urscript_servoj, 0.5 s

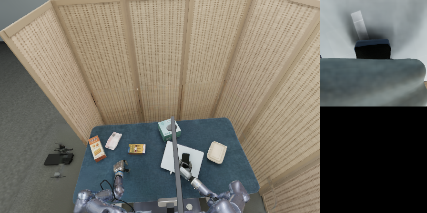R joints 29 -104 2 -71 -99 69 -112, 399 -144 117, 83 -30 -46, 31 95 -7, 54, tips -27 90 123, -42 136 140, -45 75 100, -54 73 77, -71 74 70. L joints -29 -87 -19 -92 30 60 25, 401 306 40, 25 -57 -78, 88 47 -5, 37, tips -2 93 119, 15 125 148, 22 79 88, 35 79 70, 53 83 64. Camera -86 28 1276, 68 1 -74, -2 -100 -3
servoj([0.4982, -1.8140, 0.0402, -1.2362, -1.7326, 1.2081, -1.9585]) # right
rq_move(117) # right
set_thumb([-0.027, 0.090, 0.123]) # right
set_index([-0.042, 0.136, 0.140]) # right
set_middle([-0.045, 0.075, 0.100]) # right
set_ring([-0.054, 0.073, 0.077]) # right
set_little([-0.071, 0.074, 0.070]) # right
servoj([-0.4989, -1.5245, -0.3266, -1.6091, 0.5161, 1.0500, 0.4404]) # left
rq_move(159) # left
set_thumb([-0.002, 0.093, 0.119]) # left
set_index([0.015, 0.125, 0.148]) # left
set_middle([0.022, 0.079, 0.088]) # left
set_ring([0.035, 0.079, 0.070]) # left
set_little([0.053, 0.083, 0.064]) # left

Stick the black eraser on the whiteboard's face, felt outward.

servoj([0.5119, -1.8441, 0.0400, -1.1554, -1.7397, 1.2181, -1.9071]) # right
rq_move(179) # right
set_index([-0.042, 0.137, 0.140]) # right
rq_move(163) # left
set_index([0.015, 0.126, 0.148]) # left
